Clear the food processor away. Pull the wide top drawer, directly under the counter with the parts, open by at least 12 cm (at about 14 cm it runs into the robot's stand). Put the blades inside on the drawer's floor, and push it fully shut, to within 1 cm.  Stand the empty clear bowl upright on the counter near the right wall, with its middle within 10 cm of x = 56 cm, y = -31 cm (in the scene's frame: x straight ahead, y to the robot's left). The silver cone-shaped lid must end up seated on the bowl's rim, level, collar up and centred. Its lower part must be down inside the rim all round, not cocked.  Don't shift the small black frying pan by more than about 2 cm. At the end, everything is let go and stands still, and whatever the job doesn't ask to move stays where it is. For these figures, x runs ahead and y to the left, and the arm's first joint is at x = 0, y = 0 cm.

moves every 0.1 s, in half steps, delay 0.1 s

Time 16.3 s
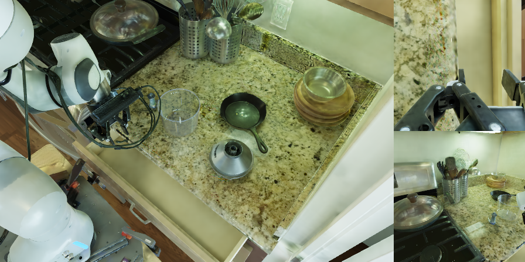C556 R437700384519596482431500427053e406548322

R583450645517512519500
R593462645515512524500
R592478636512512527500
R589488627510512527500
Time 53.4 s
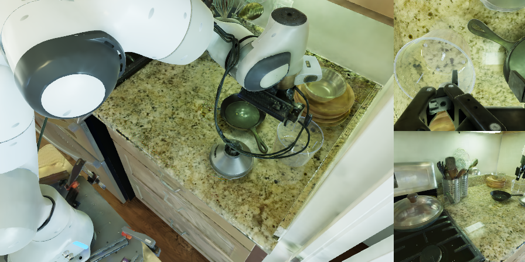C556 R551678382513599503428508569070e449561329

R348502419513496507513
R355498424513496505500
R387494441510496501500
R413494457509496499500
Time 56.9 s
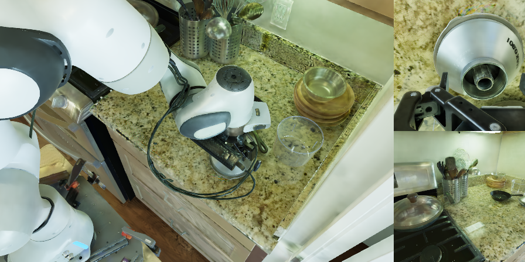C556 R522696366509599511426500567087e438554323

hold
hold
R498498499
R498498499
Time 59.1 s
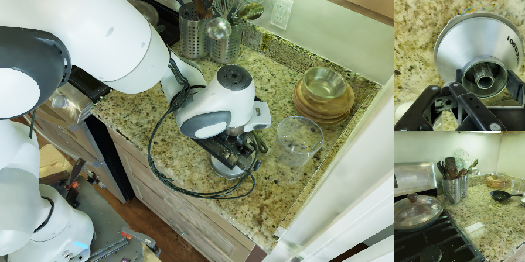C556 R522696367509599510427499568056e438554324

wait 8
R504478499
R510456501
R524412504
R538372507
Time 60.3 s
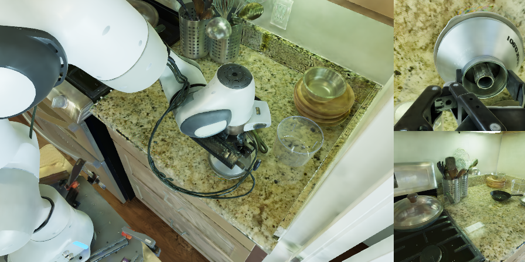C556 R522694366508599510426499568056e436553323

R549342511
R553328512
R561350515
R569376516501500498490
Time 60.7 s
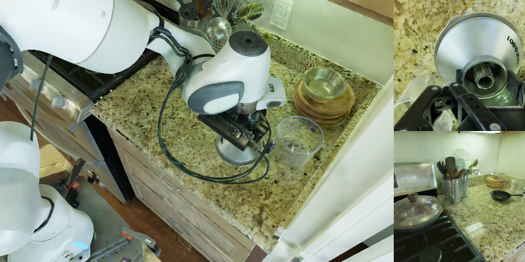C556 R526676367509599509426500568056e428550321

R595424520499500496490
R620458525498500495490
R657488529494500494490
R684508537492500493490
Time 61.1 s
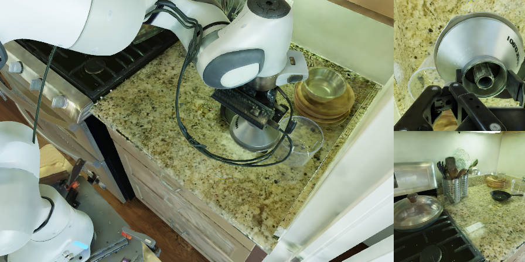C556 R537658368512599508426504568056e427550320

R692518539492500493490
R689522541494500494490
R656530538495500496490
R626536533
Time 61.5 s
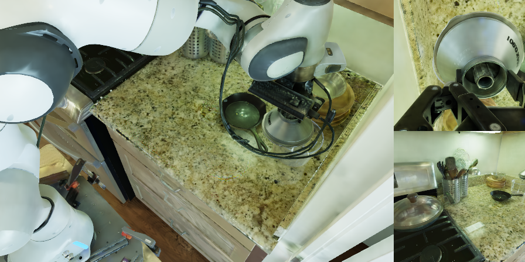C556 R559658371516599504427510567056e443557324

R588544528
R560548523498500499490
R540536518
R529522514
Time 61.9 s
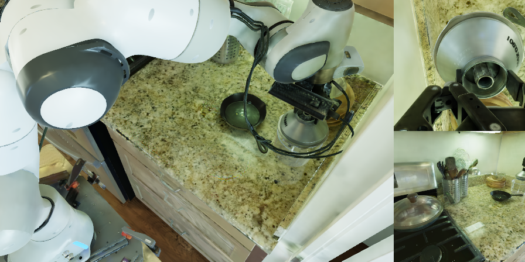C556 R569664374516599502427511567056e453563327

R527510514
R524504510
R525504509
R523506508
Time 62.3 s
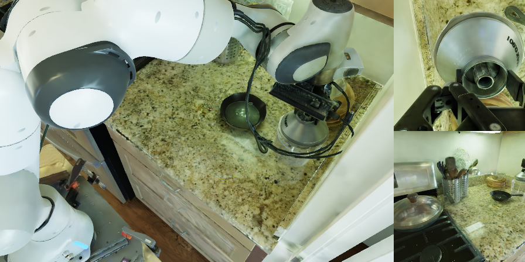C556 R570665374516599502427511567056e455564328

R521508507
R514508507
R509506505
R504502501
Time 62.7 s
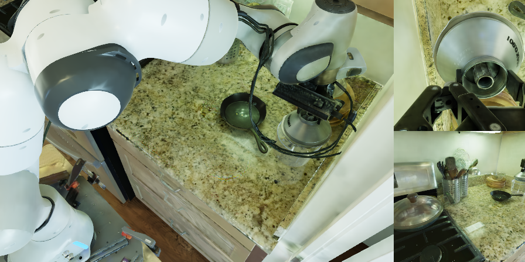C556 R572666375517599502427511567056e456566328

hold
hold
hold
hold
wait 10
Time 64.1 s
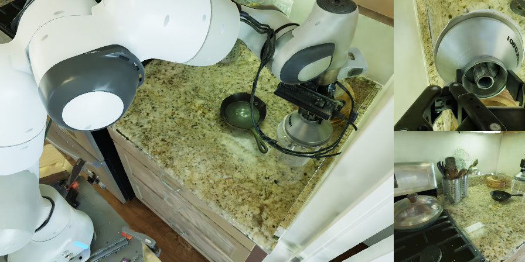C556 R573666375517598502427511567056e457566328

R496502499
R496502499
hold
hold
hold
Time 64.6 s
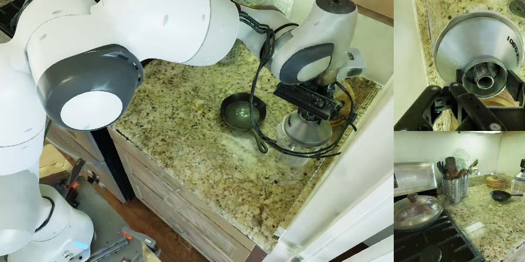C556 R573666375517599502427511567056e457566328

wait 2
R502508501
R502518501
R502526501
R501532503
R505534504
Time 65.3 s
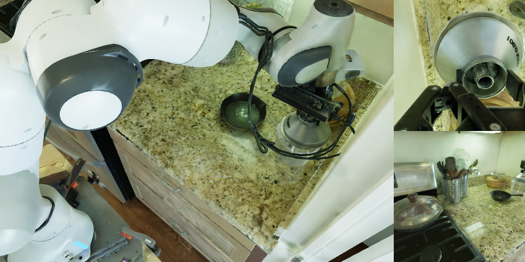C556 R572668375517598502427511567056e457566328

R507536505
R506532506
R506526508
R504520512
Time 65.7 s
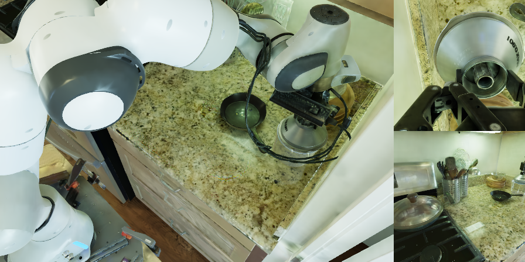C556 R572671375517599502427511567056e457566329

R502516513
R499516515
R497516516
R500518511503500503490
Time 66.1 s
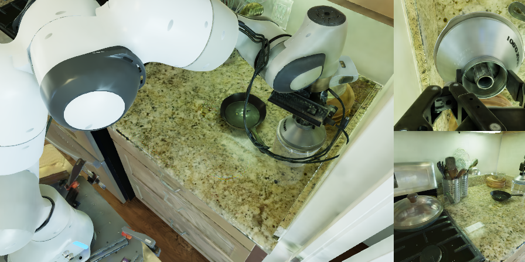C556 R571672376517598502427511567056e457567329

R504518506504500506490
R508520503509502510490
R510522501512500513490
R512524502514500515490
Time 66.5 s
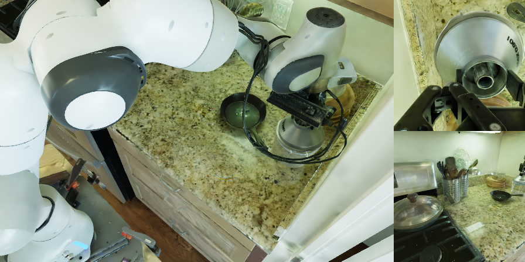C556 R570673376516599503427510568056e458567329

R516522503516498516490
R514516509512498513490
R512514513509496512490
R510512514507496509490
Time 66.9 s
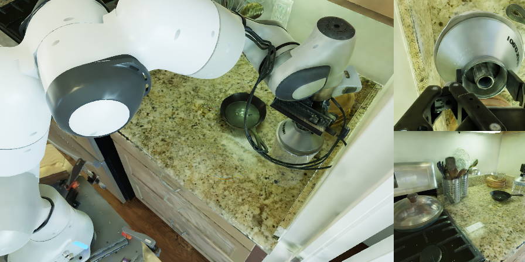C556 R571675374513599507428505569056e459568327

R509512516506496508490
R509512516506496508490
R507510515506496508490
R508510513506498506490
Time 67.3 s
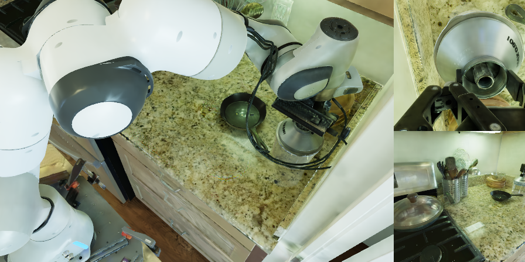C556 R571675375511599508427503568056e460569327

R507508509505498504490
R506508508
R504506508
R502506507
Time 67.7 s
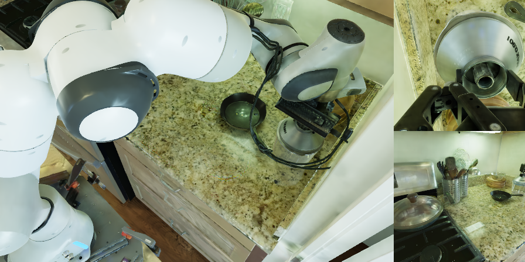C556 R572676375509599510426500568056e462570327

R499506504
R497506501
R496506501
R496506501
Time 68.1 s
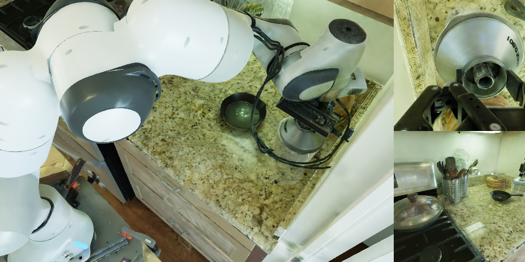C556 R573676376509599510426500568056e462570327

R496502501500500500514
R496498501500500500508
R496498501500500500523
R498496499500500500518
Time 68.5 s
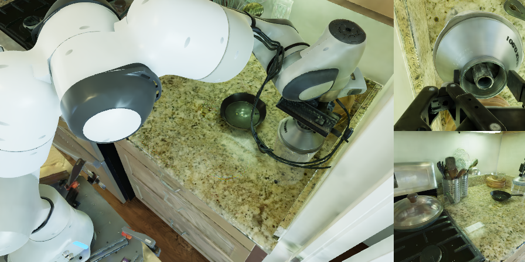C556 R573676376509599511426499568061e462570327

R499492496498500499513
R502488494
R502486494
R502484494
